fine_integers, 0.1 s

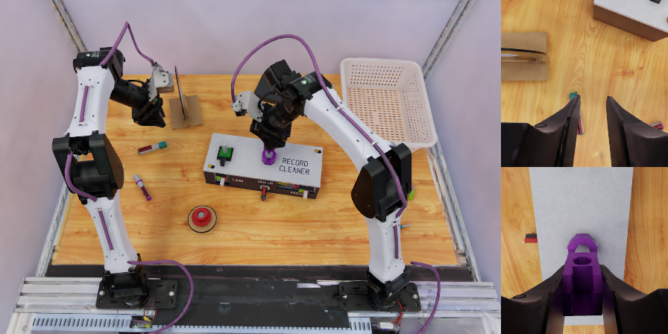R 368 -24 175, 8 49 -87, 99 -15 0, 30. L 431 265 187, 14 -69 -72, -98 -20 1, 27. Camera -171 17 974, 50 1 -87, 1 -100 0
36839,-2443,17522,-20888,-17897,-5574,2992,43095,26457,18743,19672,-15954,7923,2689

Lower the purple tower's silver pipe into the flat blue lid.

36817,-2416,17469,-20869,-17886,-5614,0,43077,26463,18754,19676,-15957,7920,2772
